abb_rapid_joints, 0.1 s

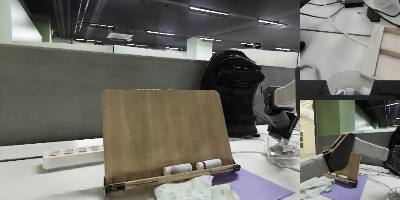R joints -40 162 146 -24 30 27, 477 -483 50, 19 -81 -55, -98 -18 -6, 20. Camera -9 322 281, 91 -41 -10, -40 -91 3
MoveAbsJ [-39.5,162.3,146.0,-23.6,30.5,27.1], vmax, fine, tool0;
g_MoveTo 20.3;

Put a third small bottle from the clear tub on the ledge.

MoveAbsJ [-39.6,162.0,146.2,-23.9,30.5,27.1], vmax, fine, tool0;
g_MoveTo 11.3;
